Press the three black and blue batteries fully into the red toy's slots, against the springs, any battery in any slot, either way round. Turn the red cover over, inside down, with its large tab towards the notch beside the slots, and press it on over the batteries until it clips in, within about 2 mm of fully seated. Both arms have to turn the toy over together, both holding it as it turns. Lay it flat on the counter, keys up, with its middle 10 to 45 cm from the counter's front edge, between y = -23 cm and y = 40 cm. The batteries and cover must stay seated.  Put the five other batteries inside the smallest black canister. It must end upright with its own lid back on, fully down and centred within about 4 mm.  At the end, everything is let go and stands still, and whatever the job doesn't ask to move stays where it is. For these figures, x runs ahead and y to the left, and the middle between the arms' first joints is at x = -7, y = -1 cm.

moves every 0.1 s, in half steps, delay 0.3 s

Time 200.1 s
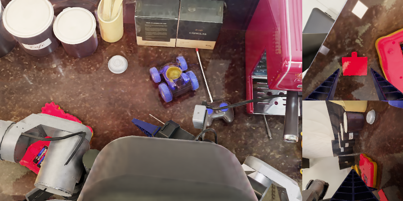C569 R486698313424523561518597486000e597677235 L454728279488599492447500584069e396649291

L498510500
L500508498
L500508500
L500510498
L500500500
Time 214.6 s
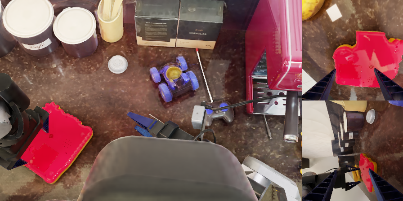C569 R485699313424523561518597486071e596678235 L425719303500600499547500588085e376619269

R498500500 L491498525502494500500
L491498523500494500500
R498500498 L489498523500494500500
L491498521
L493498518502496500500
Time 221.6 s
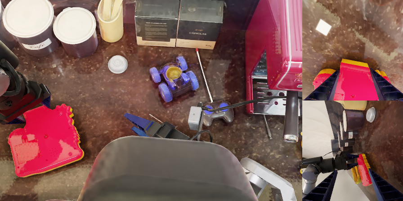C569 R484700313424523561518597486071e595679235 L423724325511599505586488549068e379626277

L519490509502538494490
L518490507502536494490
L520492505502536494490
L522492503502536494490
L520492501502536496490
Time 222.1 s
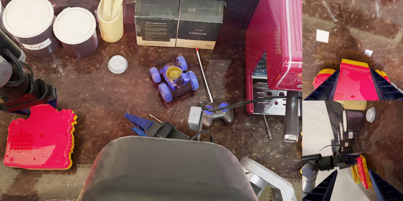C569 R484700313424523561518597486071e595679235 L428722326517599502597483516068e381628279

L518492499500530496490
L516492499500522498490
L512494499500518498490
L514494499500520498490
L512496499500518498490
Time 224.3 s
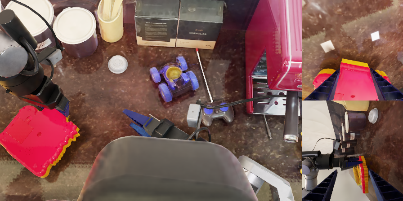C569 R482698316424518562514598488071e593680238 L436720325521598492591478465068e385631285

R462482508509492512500e484508533
R458486501509490512500e482506535
R451490491507484510500e482506537
R449496483504480506500e482504539
R447502477504480504500e480502539
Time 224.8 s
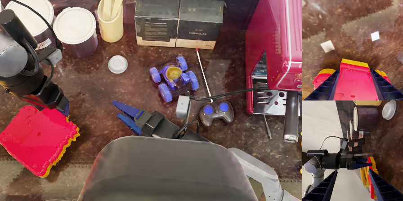C569 R474694319420506559504600494071e589682245 L436720325521598492591478465068e385631285

R446510469502478502500e478504537
R448520465502474498500e478502537
R452528463502474494500e476502535
R456536461499474490500e476502529
R460542460497476488500e478502529
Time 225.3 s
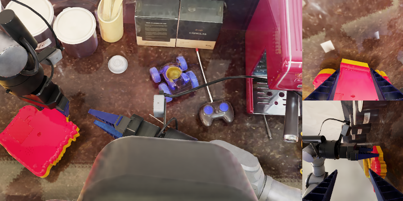C569 R460695312410503543501600497071e584683254 L436720325521598492591478465068e385631285

R468546466499478486500e480498529
R474548467499480486500e482496527
R482546475497484486500e483496525
R487542479497486486500e487496521
R491536485499490488500e489496517
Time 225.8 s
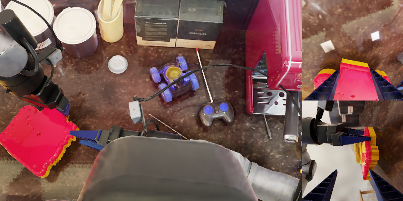C569 R451706303404513523513599497071e579682262 L436720325521598492591478465068e385631285

R493526488499492490500e491498513
R496516492500496494500e494498506
R498504498e498498504
hold
hold
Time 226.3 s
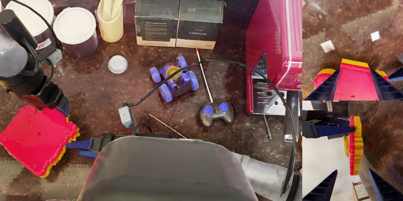C569 R448714299404522515522597497071e577682266 L436720325521598492591478465068e385631285

hold
hold
R501502512500500500482
R501504522500500500482
R500502526500500500490
R499502522
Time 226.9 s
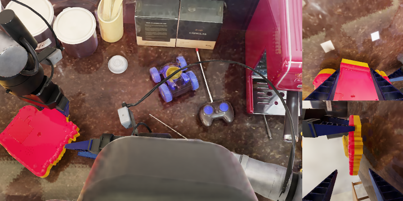C569 R448715300404523515523597497064e576682266 L436720325521598492591478465068e385631285

R493502518
R487504515
R487504511
R489502511
R491500511
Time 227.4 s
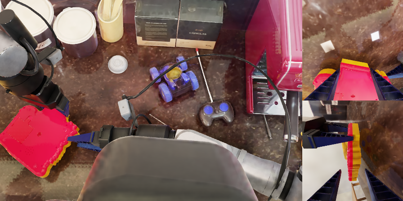C569 R447716305404523515523597497054e573683267 L436720325521598492591478465068e385631285

R492500506
R492500502
R490500501
R488500501
R490502501
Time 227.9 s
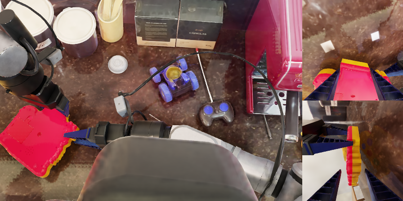C569 R445716307404523515523597497054e570684268 L436720325521598492591478465068e385631285

R490502501
R490502501
R488502501
R490502503
R490502503
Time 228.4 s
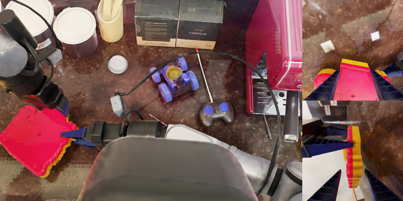C569 R443717307404523515522597497054e568684269 L436720325521598492591478465068e385631285

R490502501
R488502501
R492502500
R496500500500500500460
R498500500500500500460
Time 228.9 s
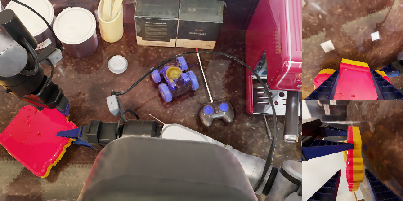C569 R440717307404523515522597497054e566684269 L436720325521598492591478465068e385631285

R498500500500500500460
R498498500500500500471
R498496500500500500471
R498498500500500502471
hold
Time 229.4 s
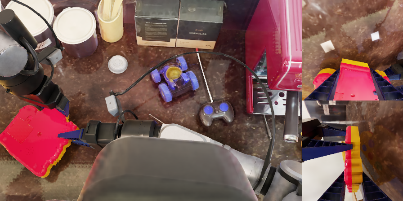C569 R440718308404523515523597496029e565685269 L436720325521598492591478465068e385631285

hold
hold
hold
L500500500500500500506
hold
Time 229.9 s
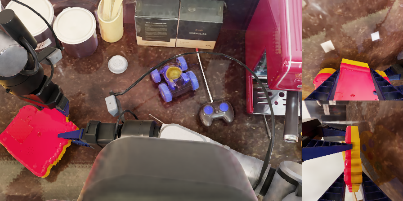C569 R440718308404523515522597496029e565685269 L436720325521598492591478465068e385631285

hold
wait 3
R500494500514496497490 L498488498502500502500
R500488500526494494490 L496476498502500506500
R500488500524494497490 L498478498
R500490498524494497490 L498478496502500504500
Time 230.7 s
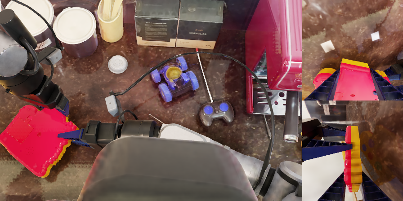C569 R440718307404523515523597500029e565685269 L436719325520598492591478466068e385630284

R500490498528492496490 L496474494502500506500
R500490502526494496490 L498476498
R502490502524496497490 L500476496502500504500
R502488500528494494490 L498472494502498506500
R502488502526494494490 L498476494
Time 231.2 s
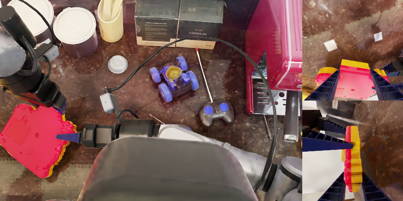C569 R440715307404522515525594523029e566683271 L435713324516599494593483466067e384627283

R502484504530494496490 L498470492502500504500
R502478502536492496490 L495460488502498506500
R502472504538492494490 L495454488502498506500
R502472504540492494490 L497454486500496506500
R502474502540492494490 L497458482500496506500
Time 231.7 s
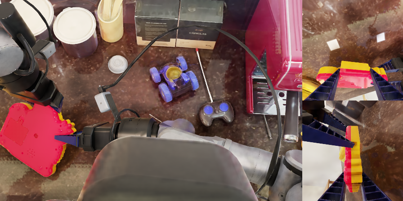C569 R440711307404522514527584548029e568679275 L434706323511599497594488468067e383623282

R502474504538492496490 L497460482502496506500
R502476504538492496490 L497462480502496506500
R502478506540492496490 L497466480500496504500
R502480506538494496490 L497472480500496504500
R502482508536494494490 L497476480500494504500
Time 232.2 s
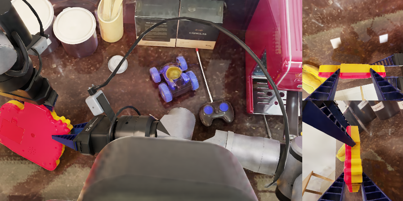C569 R439705307404523514525561575029e570674279 L432695319506600499596494473067e382617280

R502486506522496497490 L499486486
R500488506524496499490 L499488484500498502500
R502488506536494496490 L499486478500496502500
R502490504538492496490 L498488474498494502500
R502490506538492496490 L498492474500494500500
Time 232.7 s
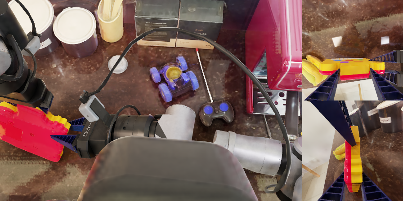C569 R440702307404523515523537590029e571674279 L431689316503600500598497478067e381614277

R500494506540492496490 L498498474500494500500
R500496504538492496490 L498502474498494500500
R500496504538492496490 L498504472498494500500
R500494504538492496490 L500502472498492498500
R500494502538492496490 L500504472498492498500
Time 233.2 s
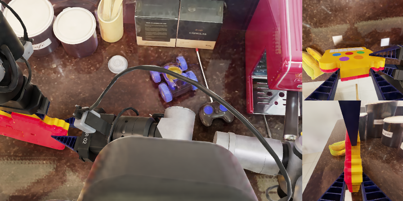C569 R440701307404524515516503599029e571674280 L430687311502600500599499485067e379612273

R502496504540490496490 L500508474498494498500
R500500502538490498490 L502516474498494498500
R500502502538492498490 L500520474498494496500
R498504500536492498490 L501524476498494496500
R498504500534492498490 L501526476498494496500
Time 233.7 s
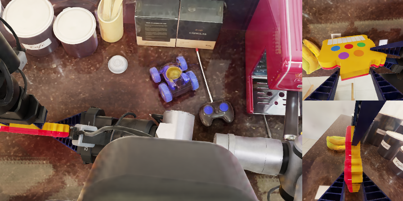C569 R440702307404524515507469595029e572673280 L429689305502600500600498492067e378610268

R498500500524494499490 L501520484
R496500498522494499490 L501520484498496498500
R496502498528492498490 L501526484498496498500
R496502496524492501490 L501526484498496496500
R496502496522494501490 L501526486
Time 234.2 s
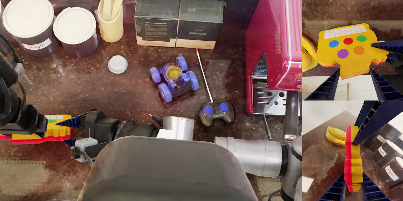C569 R440705308404524516499445583029e572674279 L429693302505600500600495497067e376610265

R496504496524492501490 L501528486500498496500
R494504494526492500490 L501530486500496496500
R494504494526492500490 L499530488500496496500
R494506494522492501490 L501530490498496496500
R494504494522492501490 L501530490
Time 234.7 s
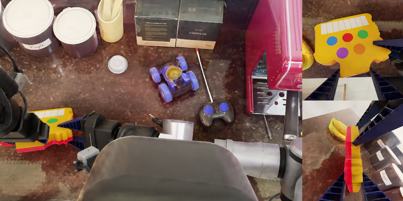C569 R441709308404525516493428568029e571675278 L430700299509600501600491500067e375610263

R494500492516494501490 L502522494500498498500
R493500490516494501490 L502522494500498496500
R494504492520492501490 L502526494
R493504490520492501490 L502528494500498496500
R495502490514494501490 L502522496
